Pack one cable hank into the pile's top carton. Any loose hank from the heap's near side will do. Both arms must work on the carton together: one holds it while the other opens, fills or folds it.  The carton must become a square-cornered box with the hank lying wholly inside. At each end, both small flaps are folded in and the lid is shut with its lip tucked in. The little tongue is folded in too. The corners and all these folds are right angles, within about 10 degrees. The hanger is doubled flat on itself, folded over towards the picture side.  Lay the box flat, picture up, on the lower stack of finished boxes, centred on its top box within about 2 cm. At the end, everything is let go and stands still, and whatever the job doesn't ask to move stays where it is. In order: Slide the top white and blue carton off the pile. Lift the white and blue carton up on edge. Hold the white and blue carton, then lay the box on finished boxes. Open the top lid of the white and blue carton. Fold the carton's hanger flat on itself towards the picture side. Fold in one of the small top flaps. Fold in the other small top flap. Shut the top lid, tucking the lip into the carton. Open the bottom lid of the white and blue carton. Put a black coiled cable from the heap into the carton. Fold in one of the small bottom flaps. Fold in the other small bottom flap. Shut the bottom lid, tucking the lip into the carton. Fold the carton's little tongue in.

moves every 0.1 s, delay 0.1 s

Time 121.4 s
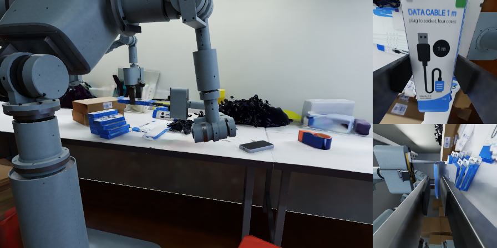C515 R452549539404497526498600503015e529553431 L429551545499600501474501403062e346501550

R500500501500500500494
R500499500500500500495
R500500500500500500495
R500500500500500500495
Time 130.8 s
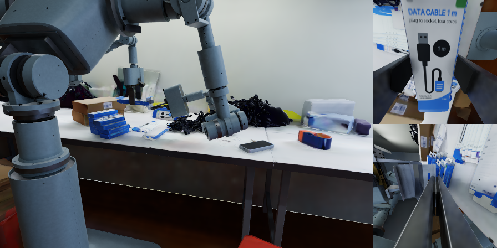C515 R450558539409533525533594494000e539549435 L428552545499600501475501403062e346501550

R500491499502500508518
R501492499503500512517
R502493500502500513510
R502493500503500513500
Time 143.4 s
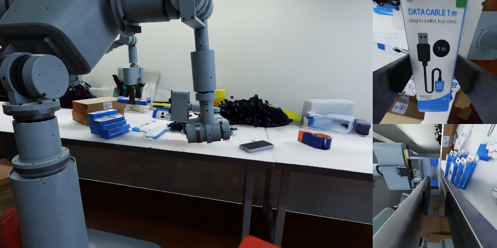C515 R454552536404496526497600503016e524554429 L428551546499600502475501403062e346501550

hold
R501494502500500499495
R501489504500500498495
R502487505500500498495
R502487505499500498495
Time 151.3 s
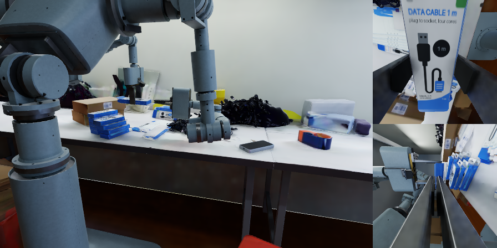C515 R455548537404496528497600503004e525554429 L429551546499600501478501403062e346500551

R504491490499504499500 L500501499500477499490
R503493491 L501501499499481499490
R503493491500503500500 L500501499499481500490
R503492491500504500500e496502482 L501500499500479500490
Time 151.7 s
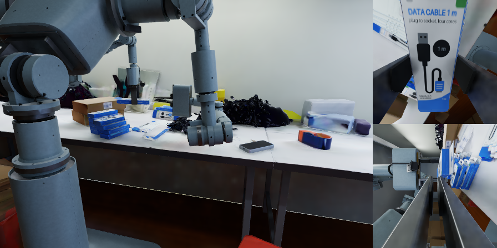C515 R457544533406498533498600502006e525554421 L428551546500600501514501401062e346503549

R503492490499503499500 L501500499500479500490
R504492491499503499500 L500500499500481500490e500498501
R503493492500503500509 L500500499500482500490e499497502
R502494493500503500509 L500500501500483500490
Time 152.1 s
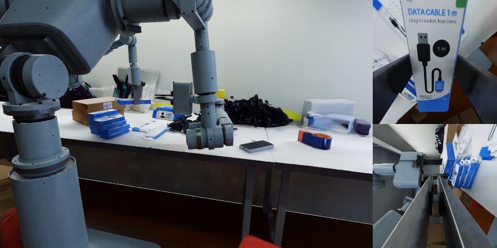C515 R458541530407499537499600501010e525555415 L428551545500600500540500409062e347505548

R503495493 L501500500500485500490
R503496494499502500500 L501500499500487500490
R502496495 L500500499500488500490
R501496495500502499500 L500501500500489500490
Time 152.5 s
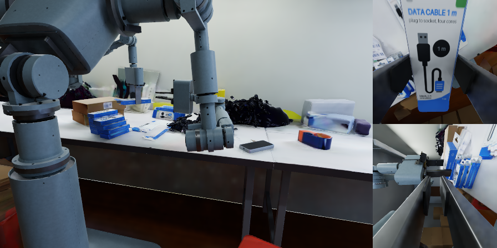C515 R459538527408499540499600500016e524554410 L428551546499600500560501420062e347505548

R501497497 L501501500500493500490
R500498497 L501500499500479500490e499498501
R498497498500501500500 L501500499500463500490e501502499
R498498499 L500500500500478500490
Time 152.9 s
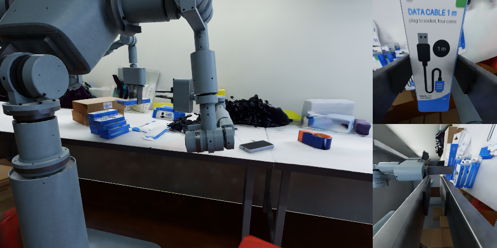C515 R459537526409500542500600501016e524554408 L428551546499600500581501441062e348506547

R498500500 L501500499500481499490
R497500501 L500500500500471500490
R497500502 L501501499499474500490
R497500502 L501500499500477500490
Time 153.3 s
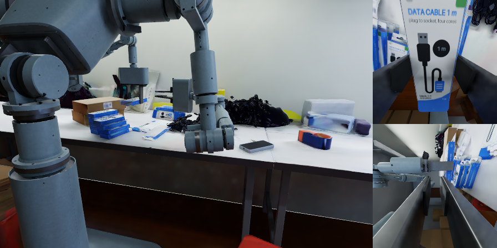C515 R459537526410500543500600500016e523554407 L428551546500600500597500476062e349509545

R497500501 L501500499500477500490e499499501
R497500501 L501500499500479499490e498497503
R498500501 L500500500500482500490
R498500501 L501500500500483500490
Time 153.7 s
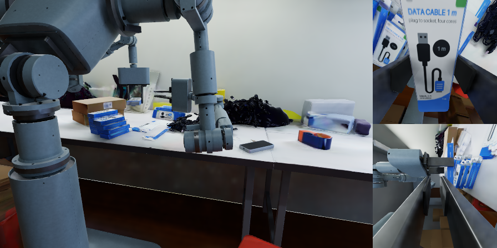C515 R458537526410500543500600500016e523555408 L428551546500600500599500513062e349510544

R498500501 L501500500500482500490
R498500501 L501500499500482500490
R498500501 L501500499500482499490e498497502
L501500499500485499490e497495505
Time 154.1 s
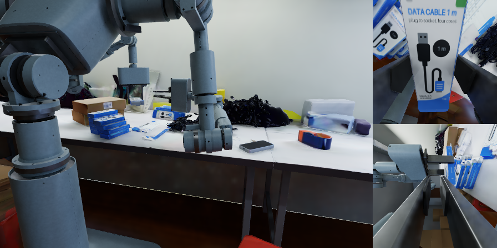C515 R457537527410500543500600500016e522555408 L428551545500600499593500537062e350512542

R498500501 L500500501500485500490
R498500501 L501500500500483500490
R498500501 L500500500500482500490
R498500501 L501500499500482500490
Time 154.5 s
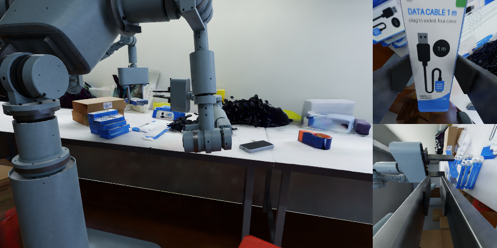C515 R456537527410500543500600500016e522555409 L428551546501600500580500560062e350512542

R498500500 L501500500500486500490e499495504
L501500499500475500490e501499500
L500499501501461500490
L502500498500477500490
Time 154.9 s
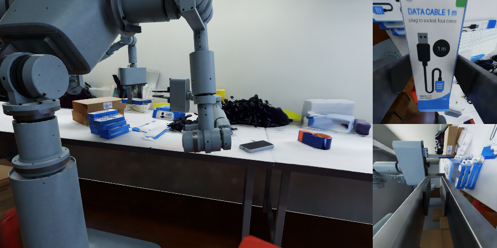C515 R456537527410500543500600500016e522555409 L427551546501600501545499589062e351514541

L502501498499496500490
hold
hold
hold
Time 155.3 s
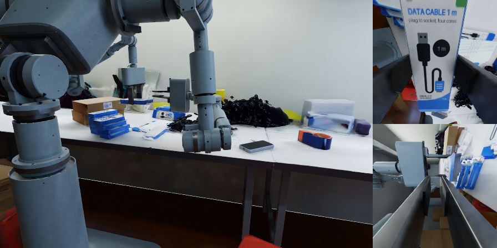C515 R456537527410500543500600500016e522555409 L428551545501600500541500591062e352515539

R499504504
R499509508499500499500
R499511509
R499511508499499499500
R499508506
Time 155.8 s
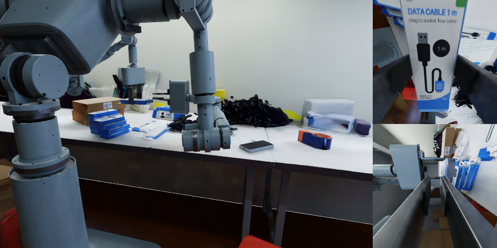C515 R455541530410502543501600499016e522555411 L428551545501600499542500591062e352515539

R497507507
R495508508499500500500
R495507508
R496504505
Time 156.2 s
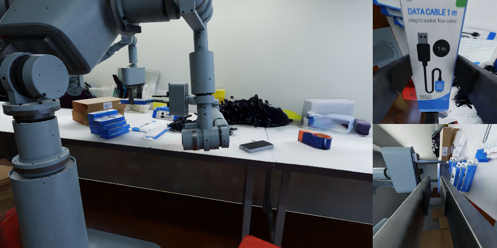C515 R454544533409502542502600498016e521555414 L428551545501600499542500591062e352515539

R495502503
R493501503
R492500503
R493500503
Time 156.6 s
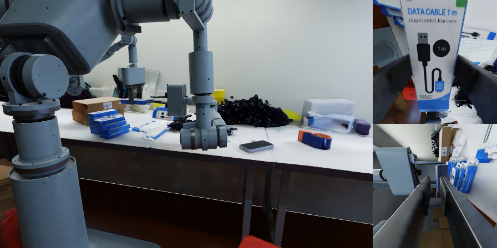C515 R451545535409502542502600497016e520556416 L428551545501600499542500591062e352515539

R497500501500499500495
R499500500500499500495
R500500501500500499495
R500500500500500500495
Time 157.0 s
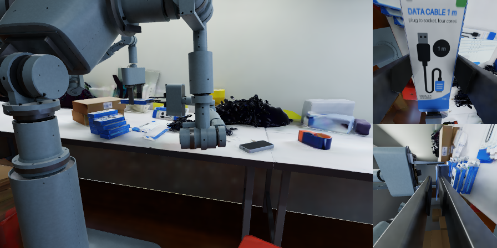C515 R450545536409503542502600497010e519556417 L428551545501600499542500591062e352515539

R500500500500500500495
R500500500500500500495
hold
hold
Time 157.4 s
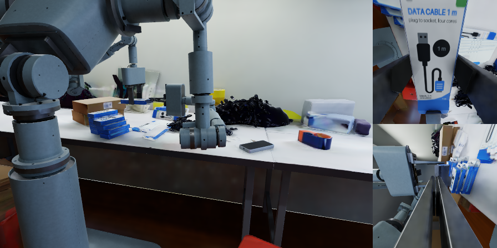C515 R450545536409503541502600498000e519556417 L428551545501600499542500591062e352515539

hold
R498496501500500500506
R496492502
R493491503
R492493504
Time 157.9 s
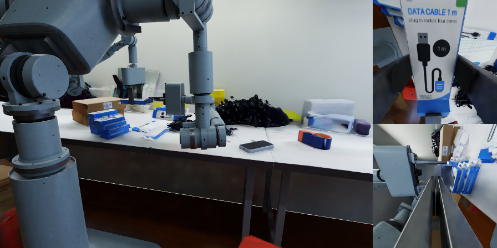C515 R448543536409503541502600498000e519556418 L428551545501600499542500591062e352515539

R494496502
R497499501
R498499501
R497499501
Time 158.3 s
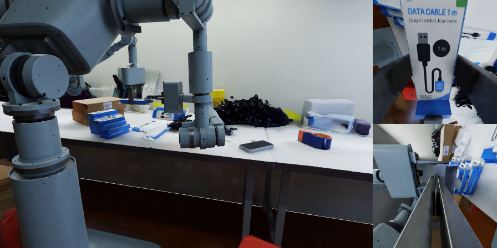C515 R447543537409503541502600498000e519556419 L428551545501600499542500591061e352515539

R497499501
R498500500
R498500500
R497499501
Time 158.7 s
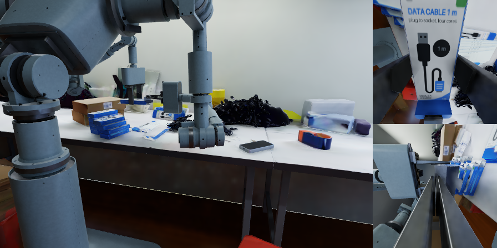C515 R446542537409503541502600498000e518556420 L428551545501600499542500591061e352515539

R497499501
hold
R499500500500500500514
R500500500500500500513
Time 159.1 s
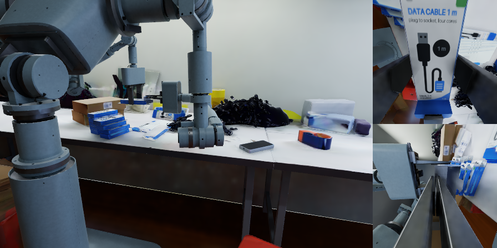C515 R445542538409503541502600497005e518556420 L428552545501600499542500591061e352515539

hold
hold
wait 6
R505500498
R511501497499501499500
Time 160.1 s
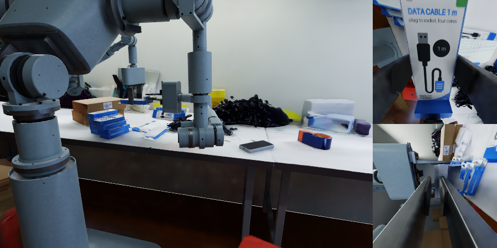C515 R445542538409503541502600497013e518556420 L428552545501600499542500591061e352515539

R514501497
R514501496500500498500
R514501496
R512501497
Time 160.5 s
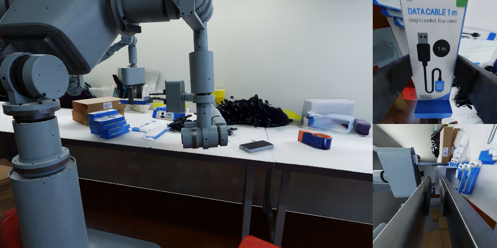C515 R450542536409505542504600497013e521555419 L428552545501600499542500591061e352515539

R510503503498502496504
R510504508497503492500
R510504509497503491500
R508503509498502492500
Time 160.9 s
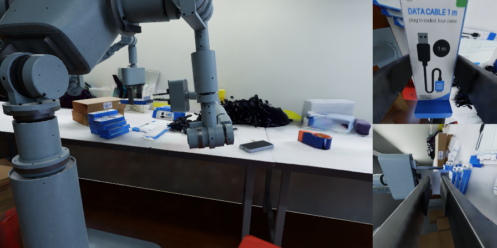C515 R456544538412515545512599492017e527554419 L428552545501600499542500591061e352515539

R508503509498502492505
R509503509498503492505
R510503510498503491500
R508503509498502492500
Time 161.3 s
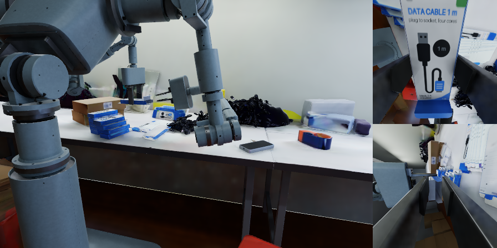C515 R459545541415525547523597489022e532552423 L428552545501600499542500591061e352515539

R508503509498502492500
R509504510497502492500
R510503510497503491500
R509503509498503492500
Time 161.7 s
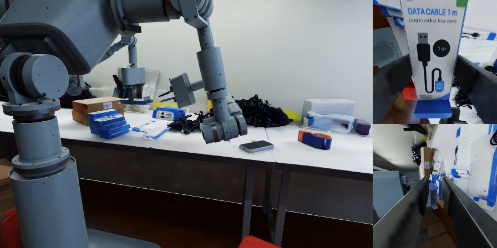C515 R464547546422539549535592482022e538550429 L428552545501600499542500591061e352515539

R508502509498502492509
R509503510497502492509
R509503511498502491500
R508503510498502492500
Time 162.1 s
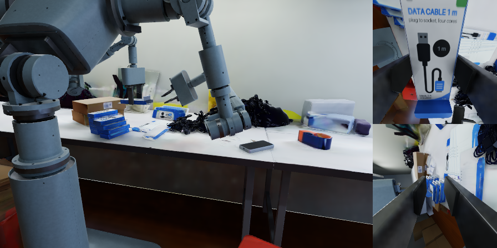C515 R467548549428549549544587478031e542547435 L428552545501600499542500591061e352515539

R508502510498503493500
R509503510498503492500
R509503510498502491500
R508502509498502492500
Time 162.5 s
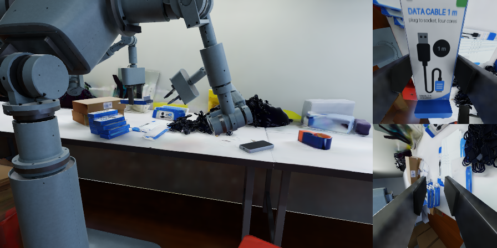C515 R470550553436559550553580473031e544544442 L428552545501600499542500591061e352515539

R508502510498503493508
R509502511497503492508
R509502510497503491500
R508502510498502492500
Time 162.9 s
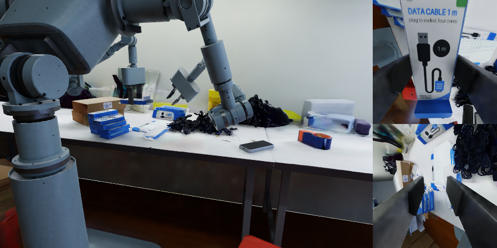C515 R475552557448570549563570466039e546540451 L428552545501600499542500591061e352515539

R507502509498502493500
R509504510497503491500
R509504511497503490500
R506502509498502493500
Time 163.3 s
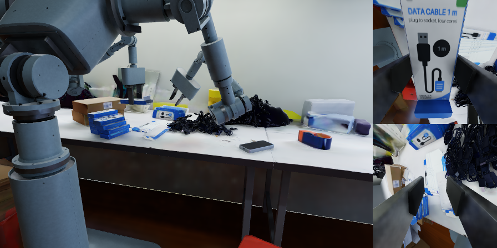C515 R479553561458577548569562461039e547537458 L428552545501600499542500591061e352515539

R506504508498502493508
R508507508497503490508
R507507509497503490500e503484522
R506507509497504489500e504481523
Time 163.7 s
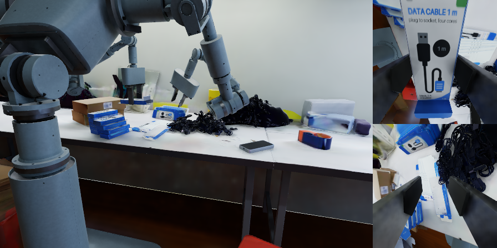C515 R481556564471585545575549455047e546532467 L428552545501600499542500591061e352515539

R507509508497504488500
R504509507497502490500
R504508506497503491508
R504508506497503491508e504477522
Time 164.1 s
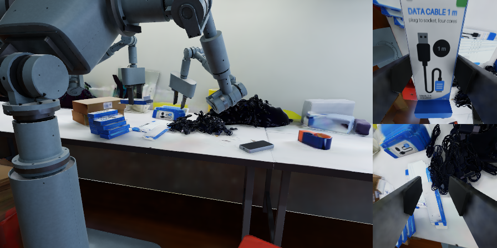C515 R485560567486590542579535450049e546527475 L428552545501600499542500591061e352515539

R502508505497502492500e509473523
R506506504498502492500
R504505504498502493500
R503506504498502494500e500482516
